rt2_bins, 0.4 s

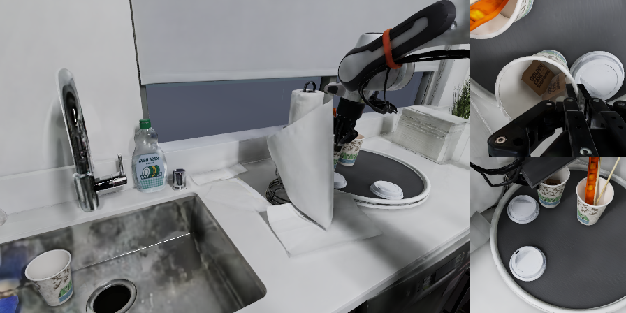R 731 -56 126, 13 2 -99, -96 25 -13, 6. Camera 123 563 437, 84 -35 -41, -37 -93 3

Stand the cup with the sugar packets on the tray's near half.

0 110 119 150 128 129 107 254
